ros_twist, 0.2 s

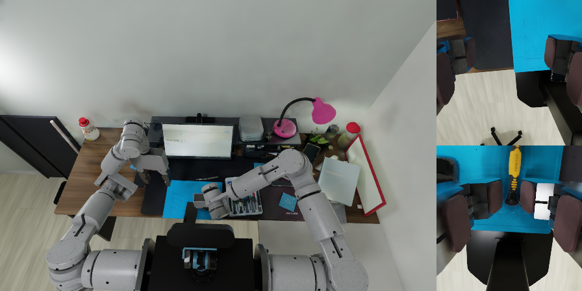R 371 6 21, 17 1 -99, 1 -100 -1, 31. L 440 271 207, 0 0 -100, -13 -99 0, 98. Camera -104 -39 1334, 57 1 -82, 3 -100 1

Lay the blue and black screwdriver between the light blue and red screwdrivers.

right_twist: {linear: {x: -0.009, y: 0.000, z: 0.091}, angular: {x: -0.01, y: 0.00, z: -0.01}}
right_gripper: {position: 0.029}
left_twist: {linear: {x: 0.000, y: 0.000, z: 0.000}, angular: {x: 0.00, y: 0.00, z: 0.00}}
left_gripper: {position: 0.093}
